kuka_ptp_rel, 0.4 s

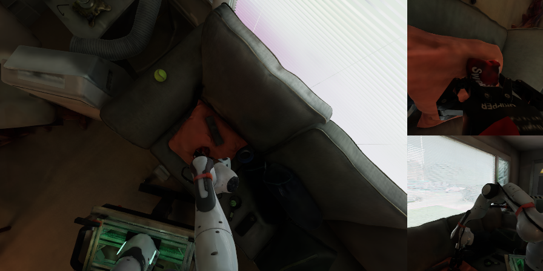R joints -56 55 27 -117 19 159 -37, 501 -171 174, 18 46 -87, 30 81 50, 75. Camera 556 -174 1133, 7 2 -100, 24 -97 0

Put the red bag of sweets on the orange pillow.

PTP_REL {A1 -0.04, A2 0.21, A3 -0.03, A4 0.29, A5 -0.08, A6 -0.35, A7 -0.06}
GRIP(35.5)
